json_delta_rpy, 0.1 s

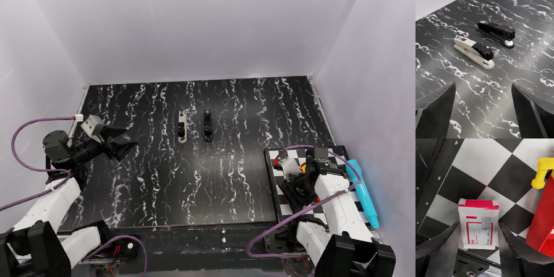R 117 -328 40, 16 14 -98, 54 -84 -3, 40. L 304 227 204, 65 -75 -8, -75 -66 2, 64. Camera -129 -37 835, 55 0 -84, -3 -100 -2

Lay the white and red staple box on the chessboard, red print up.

{"right": {"position": {"x": -0.2, "y": 0.3, "z": -0.1}, "grip": 0.37}, "left": {"grip": 0.70}}
